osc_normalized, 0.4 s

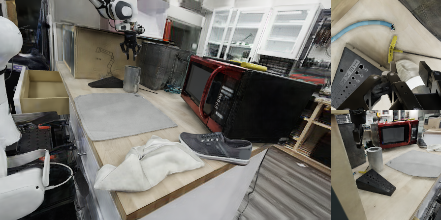R 637 347 195, 18 10 -98, 72 -69 6, 38. Camera 134 -662 310, 61 70 -37, 78 -60 18

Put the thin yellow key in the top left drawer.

[0.006, 0.003, -0.003, 0.000, 0.000, 0.000, 0.14]
